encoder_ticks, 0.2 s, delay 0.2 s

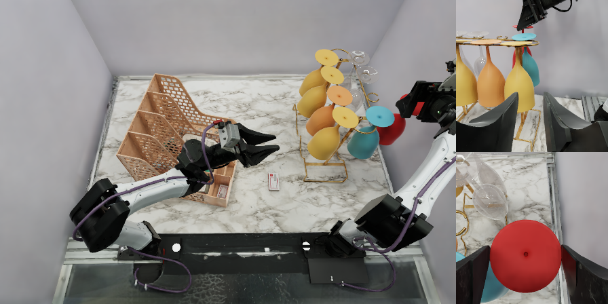R joints -44 78 94 -47 -37 -20, 319 -481 364, 91 -2 -42, -3 -100 -2, 76. L joints -51 79 43 61 27 -12, 206 -73 347, 17 -92 37, -98 -18 1, 28. Camera -167 46 973, 48 0 -88, -1 -100 0
1546,2939,3116,1510,1621,1816,76,1468,2952,2538,2743,2355,1908,28

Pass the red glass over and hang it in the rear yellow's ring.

1582,2940,3116,1545,1667,1845,35,1468,2952,2538,2743,2355,1908,29
